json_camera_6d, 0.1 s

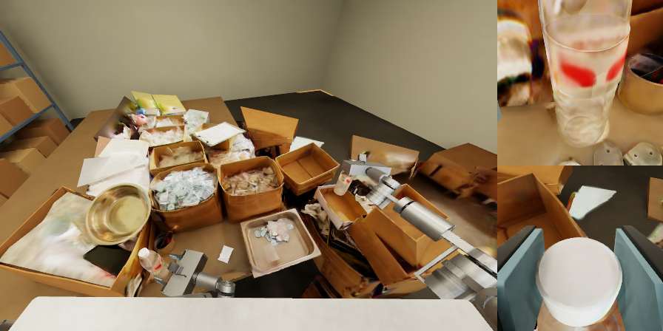R 515 -15 832, 14 -26 96, 99 9 -12, 31. L -323 403 663, -90 4 43, 31 -62 72, 81. Base. Camera 880, -1 -76 -65
{"right": {"position": [0.515, -0.015, 0.832], "rotation": [0.051, -0.962, -0.268, 0.989, 0.085, -0.119], "gripper": 0.031}, "left": {"position": [-0.323, 0.403, 0.663], "rotation": [-0.298, -0.781, -0.548, 0.310, -0.622, 0.719], "gripper": 0.081}, "base": [0.000, 0.000, 0.000]}

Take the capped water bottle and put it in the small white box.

{"right": {"position": [0.516, -0.002, 0.847], "rotation": [0.052, -0.962, -0.269, 0.989, 0.086, -0.117], "gripper": 0.000}, "left": {"position": [-0.322, 0.403, 0.663], "rotation": [-0.299, -0.781, -0.549, 0.310, -0.623, 0.718], "gripper": 0.082}, "base": [0.000, 0.000, 0.000]}
